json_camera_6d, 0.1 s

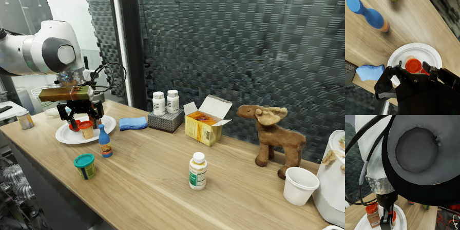R -314 46 660, 3 89 45, -100 6 -7, 69. Camera 373, -2 -89 -45
{"arm": {"position": [-0.314, 0.046, 0.660], "rotation": [0.090, 0.446, -0.891, -0.996, 0.065, -0.068], "gripper": 0.069}}

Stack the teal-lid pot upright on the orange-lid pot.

{"arm": {"position": [-0.317, 0.021, 0.637], "rotation": [0.093, 0.448, -0.889, -0.995, 0.058, -0.075], "gripper": 0.069}}
